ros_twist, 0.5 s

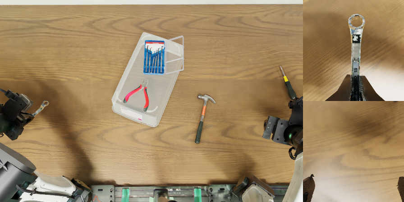R 201 -368 135, 44 -10 -89, -21 -98 0, 91. L 248 433 89, 40 -36 -84, -64 -77 2, 9. Camera 26 35 898, 32 -1 -95, -1 -100 0

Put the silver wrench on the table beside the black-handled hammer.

right_twist: {linear: {x: 0.000, y: 0.000, z: 0.000}, angular: {x: 0.00, y: 0.00, z: 0.00}}
right_gripper: {position: 0.092}
left_twist: {linear: {x: -0.030, y: -0.165, z: 0.096}, angular: {x: 0.01, y: -0.01, z: -0.04}}
left_gripper: {position: 0.000}
